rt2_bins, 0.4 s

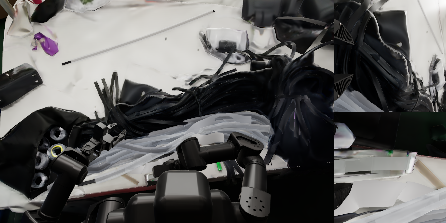R 210 36 48, -4 34 -94, 98 19 3, 55. L 422 261 180, 67 -47 -57, -58 -82 0, 49. Camera 43 50 1207, 42 -3 -91, -4 -100 1

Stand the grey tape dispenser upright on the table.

0 127 135 121 127 127 117 218 130 113 127 129 128 108 133
